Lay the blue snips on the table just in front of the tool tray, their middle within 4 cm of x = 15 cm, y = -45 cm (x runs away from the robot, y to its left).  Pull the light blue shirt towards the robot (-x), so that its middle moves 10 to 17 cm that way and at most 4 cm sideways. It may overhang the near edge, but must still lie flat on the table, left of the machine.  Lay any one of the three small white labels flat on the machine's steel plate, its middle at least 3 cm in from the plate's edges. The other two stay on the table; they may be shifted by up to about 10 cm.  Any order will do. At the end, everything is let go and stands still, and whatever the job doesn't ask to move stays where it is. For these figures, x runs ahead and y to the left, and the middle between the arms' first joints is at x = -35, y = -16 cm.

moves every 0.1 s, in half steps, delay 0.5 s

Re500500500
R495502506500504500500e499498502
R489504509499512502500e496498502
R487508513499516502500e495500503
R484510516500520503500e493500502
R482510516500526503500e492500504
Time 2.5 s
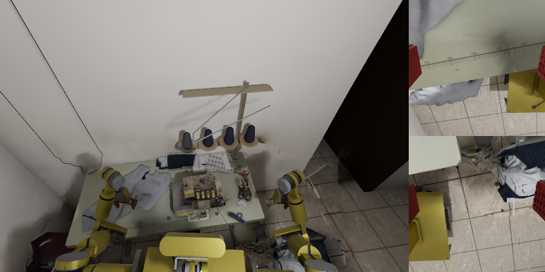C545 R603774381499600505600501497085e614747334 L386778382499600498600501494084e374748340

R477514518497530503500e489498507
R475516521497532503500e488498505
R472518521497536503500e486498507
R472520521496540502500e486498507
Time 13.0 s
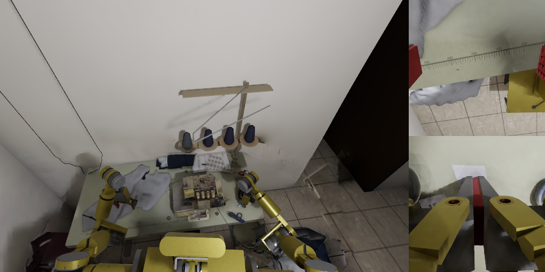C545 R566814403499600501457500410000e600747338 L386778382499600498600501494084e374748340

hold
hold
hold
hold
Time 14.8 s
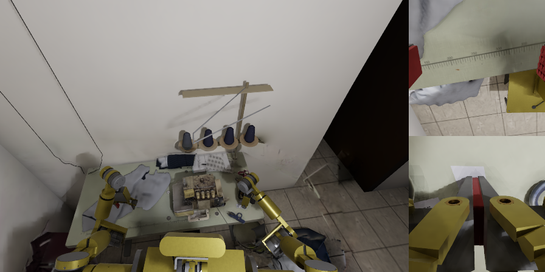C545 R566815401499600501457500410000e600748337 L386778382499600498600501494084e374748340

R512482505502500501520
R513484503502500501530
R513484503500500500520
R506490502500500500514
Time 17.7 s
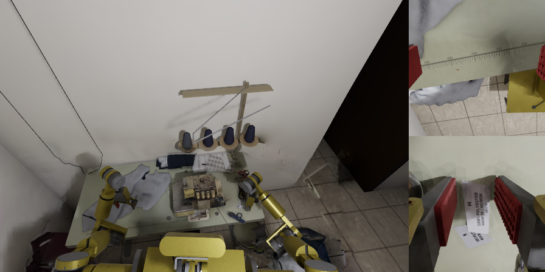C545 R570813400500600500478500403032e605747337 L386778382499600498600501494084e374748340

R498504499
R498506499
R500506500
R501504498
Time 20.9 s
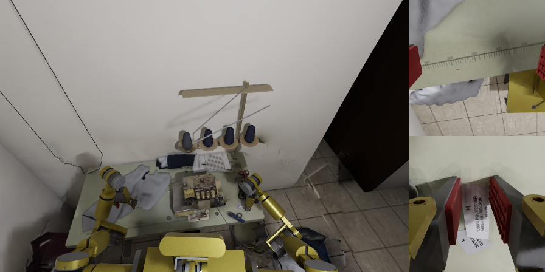C545 R570815400500600501477501403023e605748337 L386778382499600498600501494084e374748340

R503484481502532501500
R503486481502532501500
R503486481500534500500
R501486480500534500500
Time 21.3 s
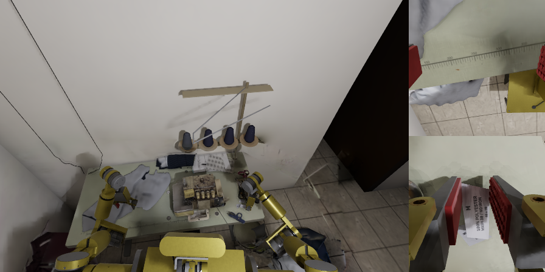C545 R571809398501600500463500407023e605748336 L386778382499600498600501494084e374748340

R501486480499532502500
R503486481499532502500
R503484481502534501500
R503486481502534501500
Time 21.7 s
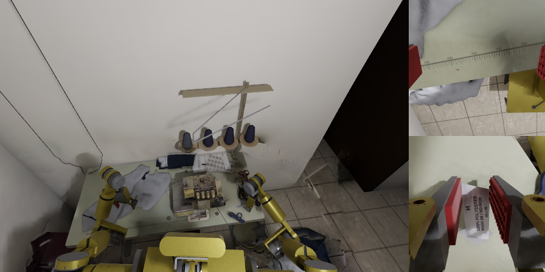C545 R572806394501600500444501417023e603751334 L386778382499600498600501494084e374748340

R501486480500534500500
R503484481500534500500
R500484482502532501500
R501486480500534500500
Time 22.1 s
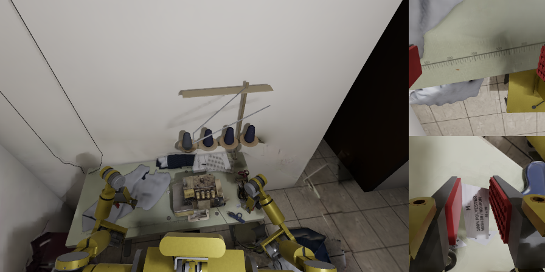C545 R573803389500600500422500437023e598754331 L386778382499600498600501494084e374748340

R503486481500534500500e494504495
R503486481502532501500e499504494
R505486481500532500500
R502492488499520502500
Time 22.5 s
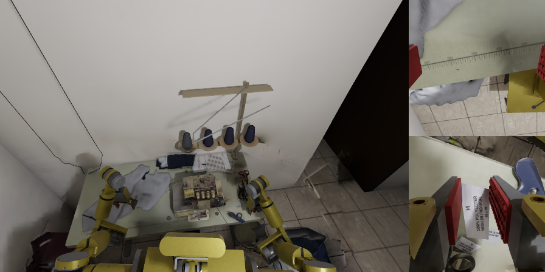C545 R574799385501600500409501459023e595756329 L386778382499600498600501494084e374748340

R497496497
hold
hold
hold
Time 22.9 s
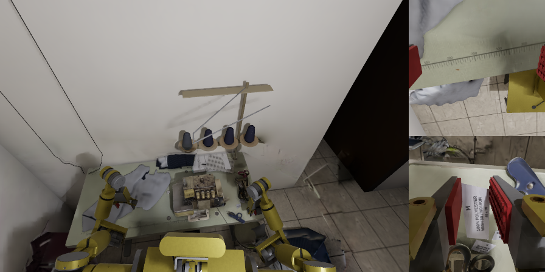C545 R575796381501600500401501484023e592757327 L386778382499600498600501494084e374748340

R501538498e509516479
R503610487500498500500e524542440
R508626475e528546429
R507566480e514522462
R502514494
hold
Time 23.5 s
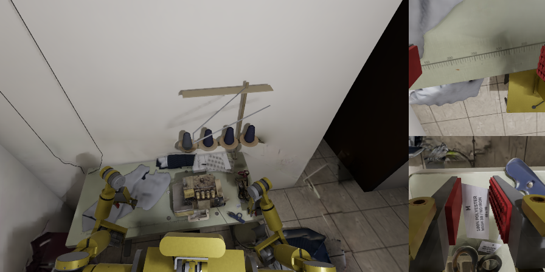C545 R574797381499600500401499487023e592758326 L386778382499600498600501494084e374748340

hold
hold
R500500500500498500514
R500500500500498500511
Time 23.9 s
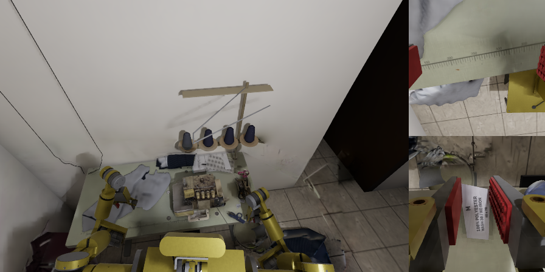C545 R575815378500600500401499486023e595764316 L386778382499600498600501494084e374748340

R500500500500500500509
hold
hold
hold
hold
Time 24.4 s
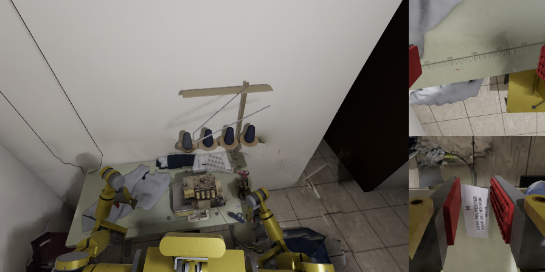C545 R575815378500600500401500486032e595764316 L386778382499600498600501494084e374748340

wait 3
R500500497500498500500
R501500496501496498500
R501502496
R500504497
R500504500
hold
R500504500
R500504500e513498503
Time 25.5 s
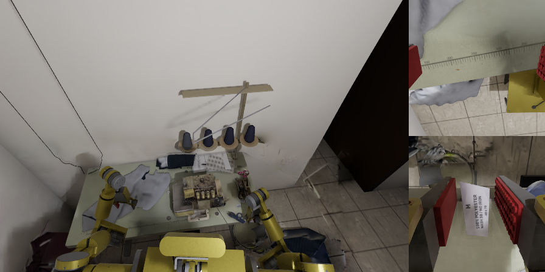C545 R575815378500600500401500484032e595764316 L386778382499600498600501494084e374748340

R498504499e513498503
hold
hold
hold
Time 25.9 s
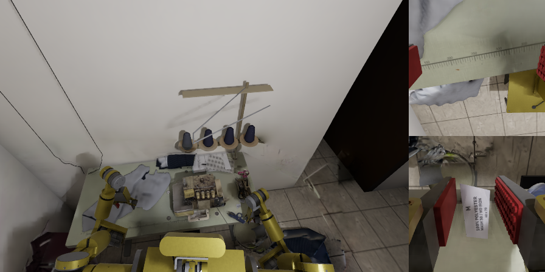C545 R575815378500600501401500484032e596764316 L386778382499600498600501494084e374748340

hold
R500500500500498500495
R500500500500500500495
R500500500500500500495
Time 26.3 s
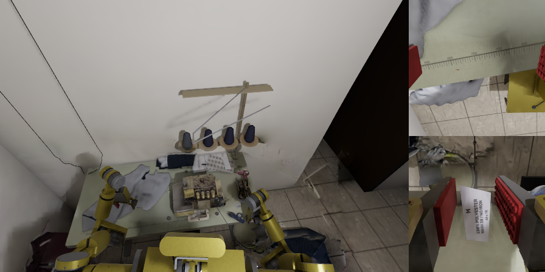C545 R575816378500600500401500484032e597764316 L386778382499600498600501494084e374748340

R500500500500500500493
R500500500500500500495
R500500500500500500493
R500500500500500500493
R500500500500500500495
R500500500500500500495
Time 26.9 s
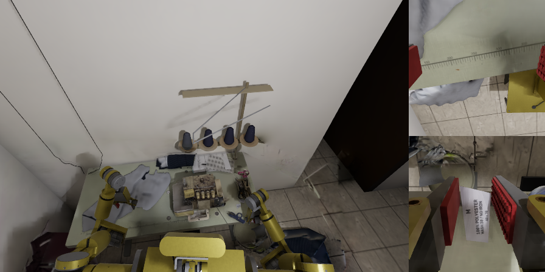C545 R575816377500600500401500484025e597764316 L386778382499600498600501494084e374748340

R496476499500500500507
R493454499
R459444499
R429440495500504500500
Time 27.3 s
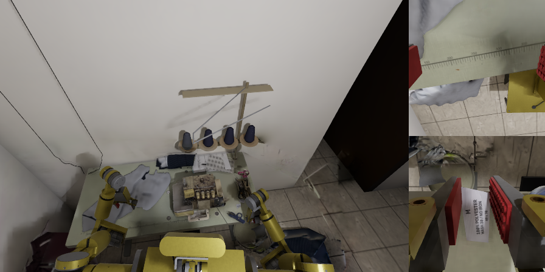C545 R575816377500600500401500484023e597764316 L386778382499600498600501494084e374748340

R417438493
R417438493500502503500e454472537
R417438493500504503500e460468539
R421438494
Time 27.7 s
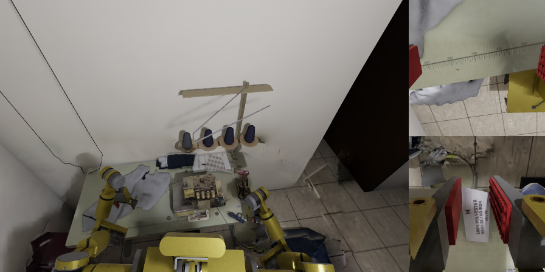C545 R573810377501600500401501484023e595763318 L386778382499600498600501494084e374748340

R418438492500502500500
R418438492
R417438493502502501500e458454538
R418438492502504501500e468448541
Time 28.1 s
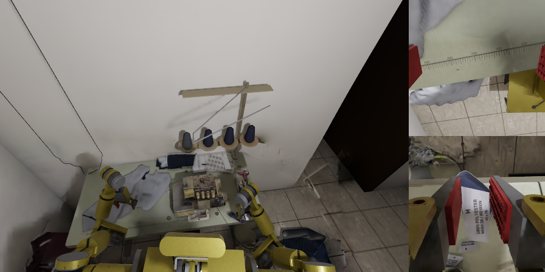C545 R557797375500600500401500487023e583758325 L386778382499600498600501494084e374748340

R423438493
R418438492500502500500
R421438494e502416564
R426438495501502498500
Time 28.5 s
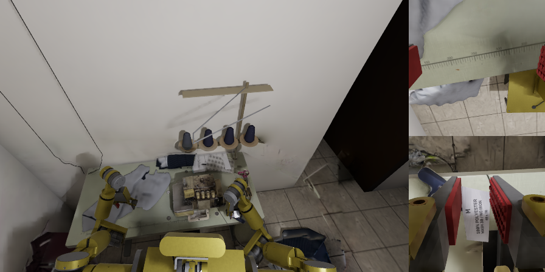C545 R537783373499600499400499491023e570748333 L386778382499600498600501494084e374748340

R462464499
R493488502e505482512
hold
hold
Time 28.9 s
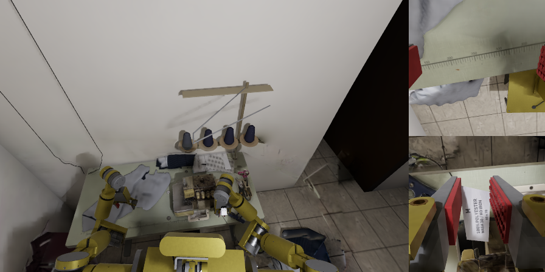C545 R522772371499600499400499493023e566737341 L386778382499600498600501494084e374748340

hold
R490504502500502503500e501504498
R468516504502506510500e503508497
R438530508503510515500e502512494
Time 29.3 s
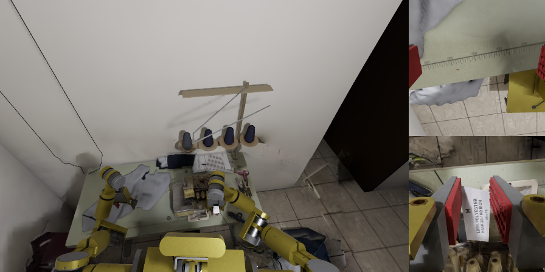C545 R515765370500600499400500493023e566727348 L386778382499600498600501494084e374748340

R416540510505512519500e501516493
R399544512505514525500e501520490
R389546514503514528500e502522488
R388546513503516528500e502522488
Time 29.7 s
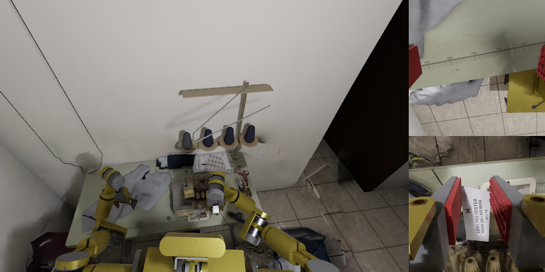C545 R511766371496600501400496495023e566727348 L386778382499600498600501494084e374748340

R392540511504514529500e503524487
R403532507504512527500e503524487
R421524504502510523500e502518488
R439518501502506517500e502514491
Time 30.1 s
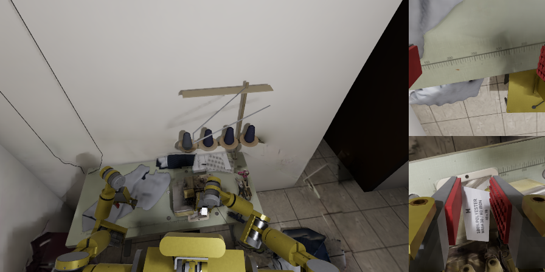C545 R489775374478597505403477505023e566731346 L386778382499600498600501494084e374748340

R466512500499504510500e499508494
R488504498e500504497
hold
hold
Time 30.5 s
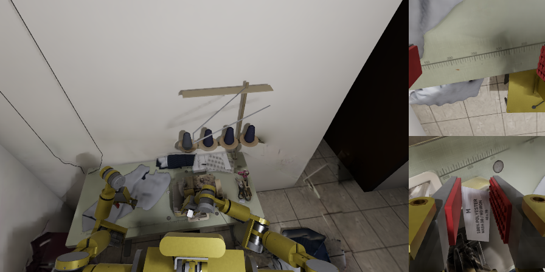C545 R467781376459590511410458513023e567735344 L386778382499600498600501494084e374748340

hold
hold
R497508516501498498500e499490507
R491522555501496498500e498466522
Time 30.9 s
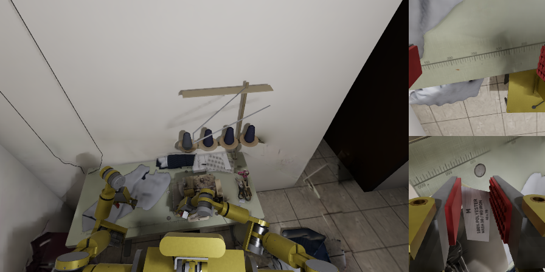C545 R463783376455589511412454515023e567736343 L386778382499600498600501494084e374748340

R492526585e498450530
R500518575503500500500e499456526
R502506535e499480510
R502500507
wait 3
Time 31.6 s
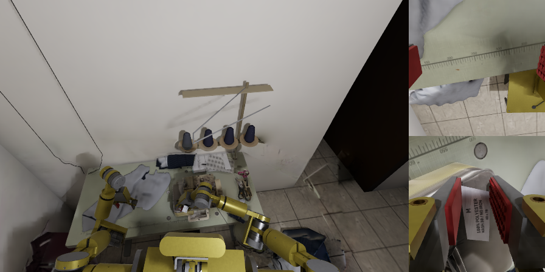C545 R462788390456589511412454514023e567730347 L386778382499600498600501494084e374748340

R500500500500500500514
R500500500500500500512
R500500500500500500509
hold
hold
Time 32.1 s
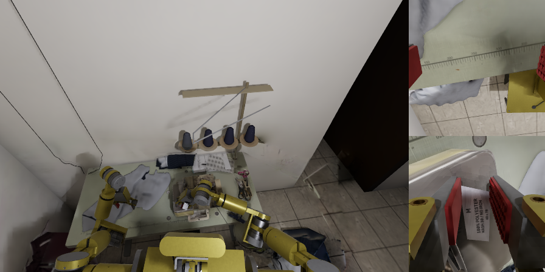C545 R462788391455589512412454513023e567729348 L386778382499600498600501494084e374748340

hold
R503480484500500500505
R507462470500500500505
R512452448500498500518
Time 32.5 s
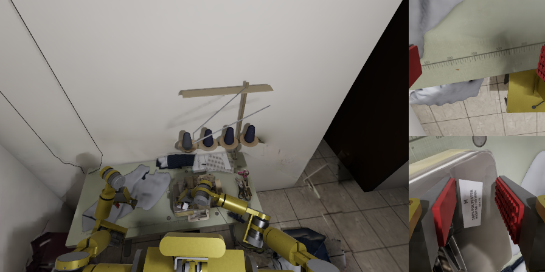C545 R462788391455589512412454513033e567729348 L386778382499600498600501494084e374748340

R519446430500498500516
R521442421500500500525e503524487
R521442421500500500517e494522485
R507466454499500502512
R502492488
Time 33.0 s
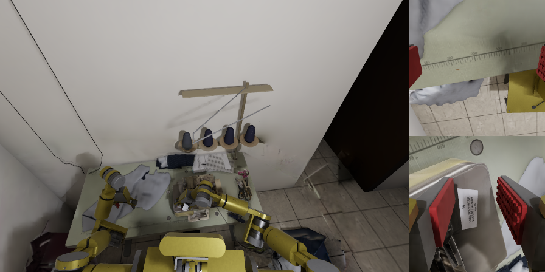C545 R463781384456589511412454513040e568730348 L386778382499600498600501494084e374748340

hold
hold
R503504503501498498500e503502500
R516510506503494497500e510504501
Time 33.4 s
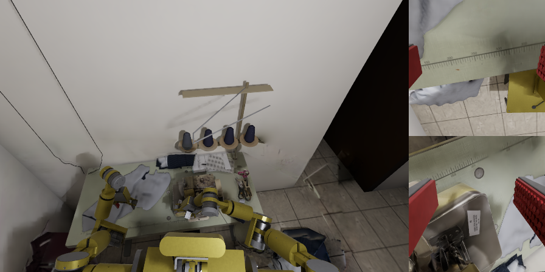C545 R468771371456589511412455513062e569732346 L386778382499600498600501494084e374748340

R534518510505490494500e522508502
R551530514506486490500e531510503
R566538518507480488500e541512503
R579542521509476486500e551514504
R591544522508472484500e557512503
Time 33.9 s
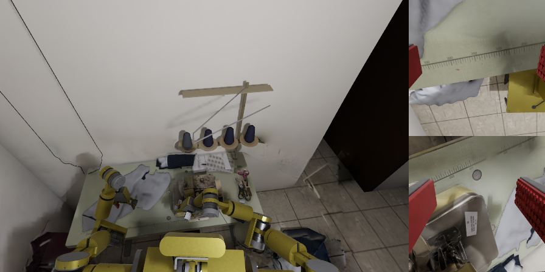C545 R469771370456589511411455510063e570733346 L386778382499600498600501494084e374748340

R603546521507470482500e561512502
R612546518507468482500e567512498
R619546516508466481500e571510496
R622544513507464480500e572508495
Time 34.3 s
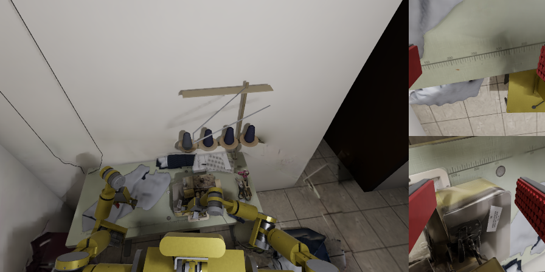C545 R482779374463592511407463494063e578735347 L386778382499600498600501494084e374748340

R624540510504462480500e570504494
R624534507503462481500e573502491
R622528503501464483500e571500489
R618524499501464483500e568498487
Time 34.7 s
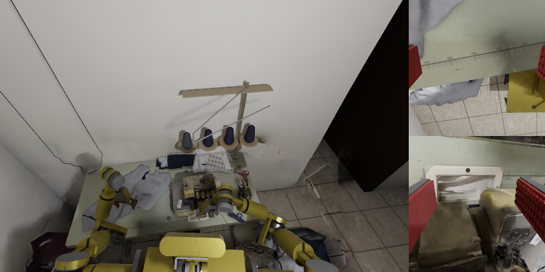C545 R505788378473596509408477468063e592737347 L386778382499600498600501494084e374748340

R612520497500466484500e564496486
R603516495499470486500e558494486
R592512493497472487500e550492487
R577508492496476489500e541492488
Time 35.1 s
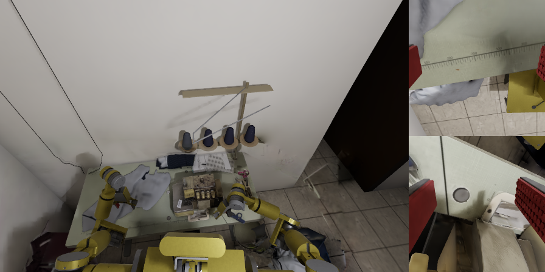C545 R531795379485599505420491441063e606738345 L386778382499600498600501494084e374748340

R562504494498482490500e535494490
R545502496499486494500e526496491
R527502496500492497500e518498494
R511502499e507498498
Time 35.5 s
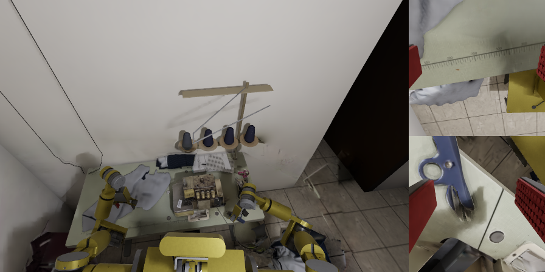C545 R553799378495600502437498423064e618737343 L386778382499600498600501494084e374748340

hold
hold
hold
hold
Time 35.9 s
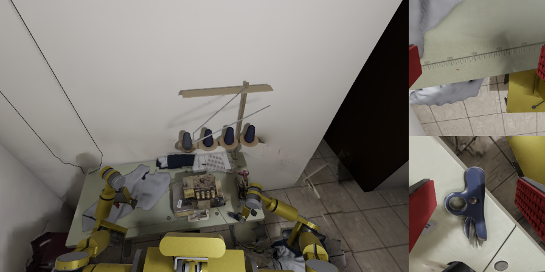C545 R563799377500600501445500416064e624736341 L386778382499600498600501494084e374748340

R497530500e497518487
R496588502e491548467
R500602497e491552461
R501552490e497528479
R499510494
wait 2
